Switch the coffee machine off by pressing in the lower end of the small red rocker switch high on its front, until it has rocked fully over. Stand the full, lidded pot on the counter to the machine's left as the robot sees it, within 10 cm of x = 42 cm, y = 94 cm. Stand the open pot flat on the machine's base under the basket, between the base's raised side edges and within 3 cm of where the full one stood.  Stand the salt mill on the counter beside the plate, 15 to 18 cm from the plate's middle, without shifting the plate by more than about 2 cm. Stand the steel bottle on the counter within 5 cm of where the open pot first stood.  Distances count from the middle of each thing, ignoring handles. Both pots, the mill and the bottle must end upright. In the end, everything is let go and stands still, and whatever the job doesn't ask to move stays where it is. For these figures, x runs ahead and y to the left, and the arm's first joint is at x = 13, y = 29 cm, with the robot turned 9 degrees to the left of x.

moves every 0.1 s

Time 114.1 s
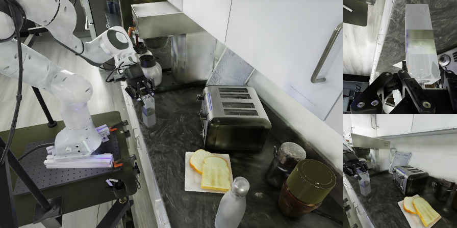C541 R477646437542572444580500560046e384538394

hold
hold
hold
hold
R505499493500503500490
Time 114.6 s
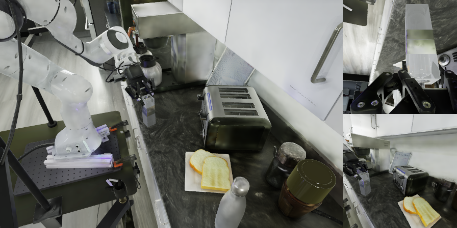C541 R477646437542571444580500560046e384538394

R511496486500506500490
R521493471501511499490
R530491458501515500490
R539493441501516500490
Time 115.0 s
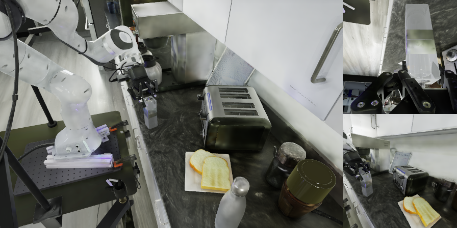C541 R480645430536572440586500551046e384537396

R545494429500516500490
R547500421499514500490
R546505420500511500490
R542510425500508499490
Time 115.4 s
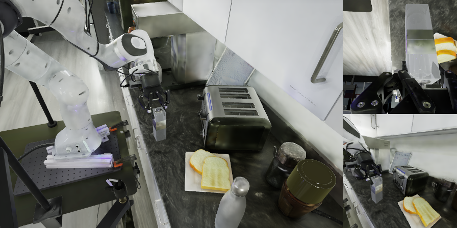C541 R492643408525572435593501536046e386536399

R537513431500505499490
R530514445
R525515456500501500490
R519518472
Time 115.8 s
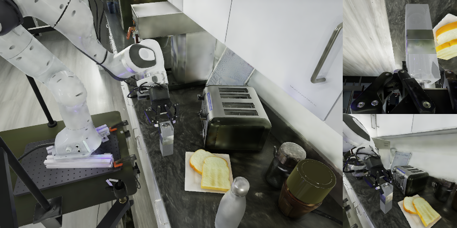C541 R498647392520572434595501530046e391534403

R515522482
R511518490500497499490
R509513494500497498490
R508507495500498497490
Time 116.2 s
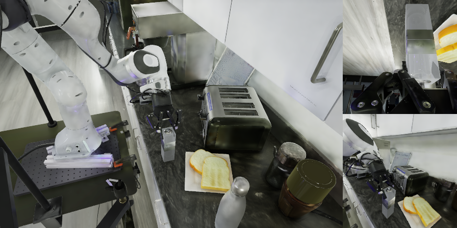C541 R500651389519572433595503531046e395533406

R507504496501498497490
R507502496501498497490
R506502497501498497490
R504502497501499497490
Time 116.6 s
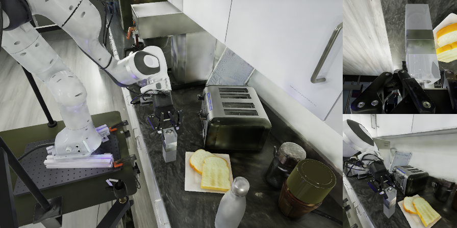C541 R501651389521571433595501532046e396533406

R502502498
R500505499
R499507501
R498509501
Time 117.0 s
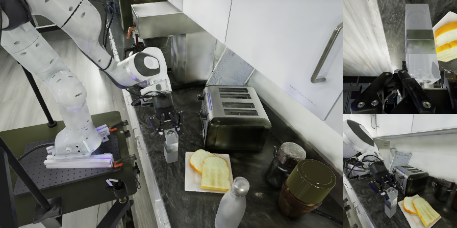C541 R502652388523572434595499532046e396533407

R497510501
R497508501
R497506501
R498503501500500501527
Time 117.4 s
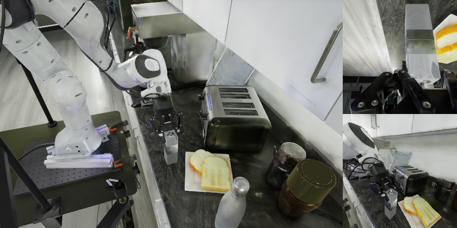C541 R502654388523571434595500532046e398532408

R498502502500500501527
R498501502500500500527
R498501502500500500521
R498501502500500500513
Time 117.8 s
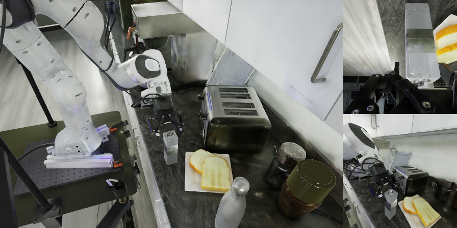C541 R502654388523571434595500532071e398532408

R498501502
R498501502
R498501502
R498501502
R498501502
hold
